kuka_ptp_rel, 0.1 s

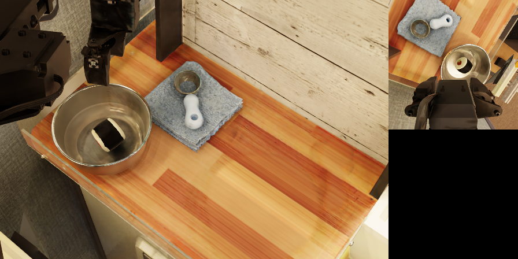R joints 30 23 -3 1 85 90, 290 168 104, -22 -12 -97, -84 -48 25, 55. Camera 22 -169 612, 42 33 -84, 62 -78 0

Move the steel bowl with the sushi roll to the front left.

PTP_REL {A1 -0.01, A2 -0.03, A3 0.07, A4 0.00, A5 -0.01, A6 -0.03}
GRIP(56.0)
